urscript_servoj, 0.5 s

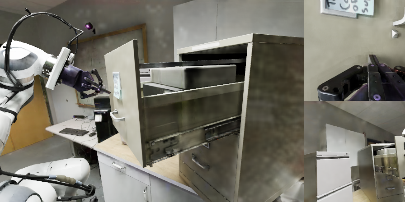R joints 48 -81 4 -141 -63 69 -33, 199 -123 602, 59 -64 -48, -44 25 -87, 0. Camera -179 -588 690, 80 55 -23, 55 -83 -5
servoj([0.8372, -1.4224, 0.0781, -2.4554, -1.1037, 1.2047, -0.5805])
rq_move(255)

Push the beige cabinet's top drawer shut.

servoj([0.8474, -1.3826, -0.1142, -2.4593, -1.2551, 1.3261, -0.5841])
rq_move(254)
